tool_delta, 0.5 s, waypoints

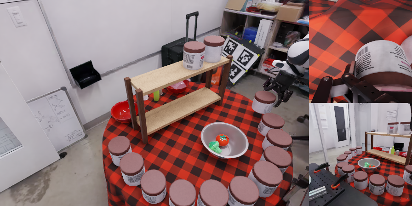R 549 622 743, -36 92 -12, 19 -5 -98, 87. Camera 720, -3 63 78, 100 5 0

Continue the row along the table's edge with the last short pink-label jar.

R513491536506499500459
